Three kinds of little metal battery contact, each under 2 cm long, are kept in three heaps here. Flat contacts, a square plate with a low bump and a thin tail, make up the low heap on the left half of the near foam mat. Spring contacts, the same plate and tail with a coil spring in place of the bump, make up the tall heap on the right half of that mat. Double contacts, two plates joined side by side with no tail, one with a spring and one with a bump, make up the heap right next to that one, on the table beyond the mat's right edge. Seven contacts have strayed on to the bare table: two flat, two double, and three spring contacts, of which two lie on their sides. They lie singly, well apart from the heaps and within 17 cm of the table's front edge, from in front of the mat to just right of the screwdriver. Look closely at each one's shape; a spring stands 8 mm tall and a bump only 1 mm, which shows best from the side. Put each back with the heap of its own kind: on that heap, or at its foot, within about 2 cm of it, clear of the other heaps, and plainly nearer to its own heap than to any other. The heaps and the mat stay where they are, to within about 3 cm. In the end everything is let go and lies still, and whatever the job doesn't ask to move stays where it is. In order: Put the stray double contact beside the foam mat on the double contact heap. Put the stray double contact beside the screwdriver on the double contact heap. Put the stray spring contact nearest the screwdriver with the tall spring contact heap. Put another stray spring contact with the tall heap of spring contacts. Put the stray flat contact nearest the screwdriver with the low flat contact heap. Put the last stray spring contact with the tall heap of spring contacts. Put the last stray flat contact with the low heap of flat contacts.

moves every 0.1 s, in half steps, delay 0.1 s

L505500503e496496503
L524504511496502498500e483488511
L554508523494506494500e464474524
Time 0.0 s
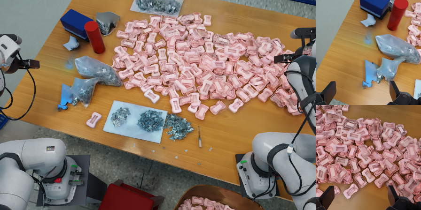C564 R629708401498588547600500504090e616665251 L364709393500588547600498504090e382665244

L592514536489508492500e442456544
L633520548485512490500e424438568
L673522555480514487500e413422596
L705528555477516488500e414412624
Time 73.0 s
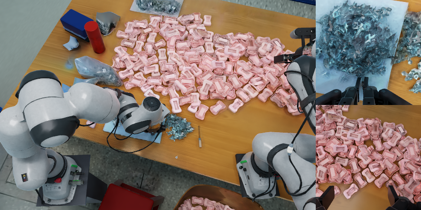C564 R629708401498588547600500504090e616665251 L491803353499600500600501497009e422650320

L496492498
L495494497
L495494497
L493498496
L493498496
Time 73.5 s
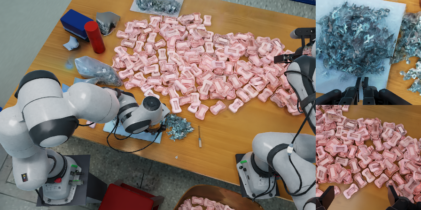C564 R629708401498588547600500504090e616665251 L491803354500600500600500496009e421650320

L493500496499500502514
L495500497499500502511
L498498499500500500511
L498496499
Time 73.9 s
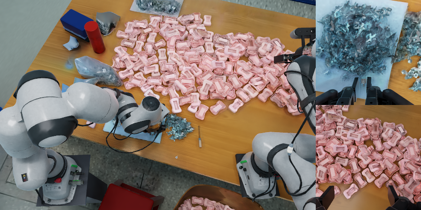C564 R629708401498588547600500504090e616665251 L490803353500600500600500496019e421649320

L500488500500502500500
L501482498500504500500
L510474490499514502500
L517468482499522502500
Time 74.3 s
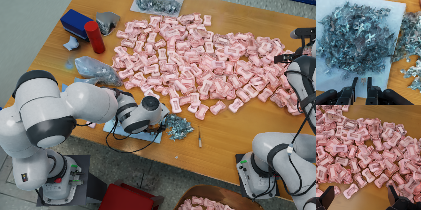C564 R629708401498588547600500504090e616665251 L491801353500600500600500495019e420649319

L534466464499528502509
L551468448499532502509
L566474438501530503508
L575482434503530504500
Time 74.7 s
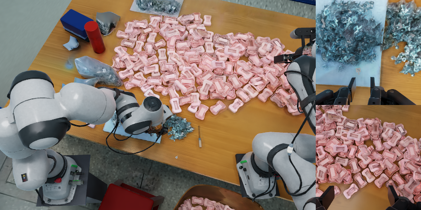C564 R629708401498588547600500504090e616665251 L494796348501600499599499483029e417647318

L570490443503526504500
L571498445503526504500
L573506449504526505500
L570514456504522505500
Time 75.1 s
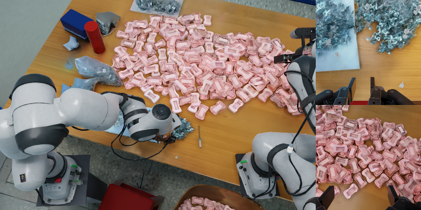C564 R629708401498588547600500504090e616665251 L503792337502600498596498471029e418647315

L576526453504524505500
L578534449504528505500
L565534465504522505500
L561542467504524505500
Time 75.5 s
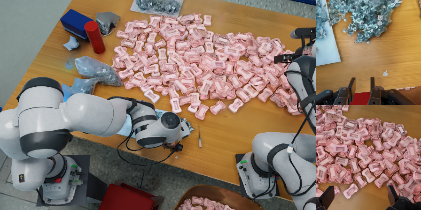C564 R629708401498588547600500504090e616665251 L511792329502600498592497460029e422649313

L556546473504524505500
L546542482504522505500
L540546485504520505500
L534548491504516505500
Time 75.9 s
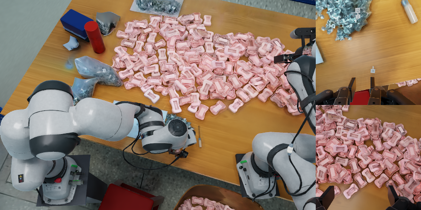C564 R629708401498588547600500504090e616665251 L517795324502600498587498451029e427652313

L531548494503514504500
L527546496503510504500
L525544500504506502500
L524542502
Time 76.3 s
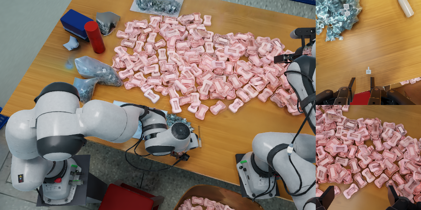C564 R629708401498588547600500504090e616665251 L518799322500600498584499446029e430655313

L523540504
L524540502
L524538502
L523536504
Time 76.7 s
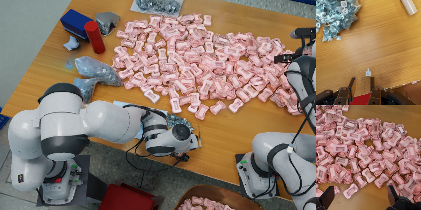C564 R629708401498588547600500504090e616665251 L518802322499600498584499446029e432656313

L523530504
L523526504
L523524504
L523522504
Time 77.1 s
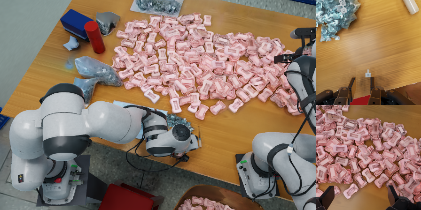C564 R629708401498588547600500504090e616665251 L518803322499600498584499446029e433657313

L523522504
L520522502
L516518500
L508512498
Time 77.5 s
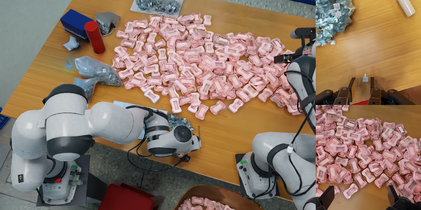C564 R629708401498588547600500504090e616665251 L520805322500600500583500444029e435659314

L503502499
L500496500
L500500500
hold
